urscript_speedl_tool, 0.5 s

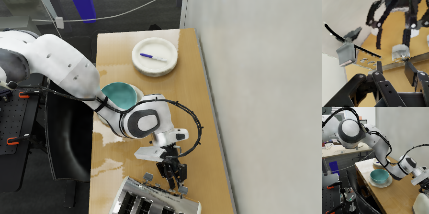R 63 870 124, 26 53 -81, -63 72 27, 42. Camera 930, 1 89 46, 100 -1 0

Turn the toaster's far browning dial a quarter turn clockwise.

speedl(in_tool([0.007, -0.001, 0.006, -0.26, 0.00, -0.26]), a=5)
rq_move(134)
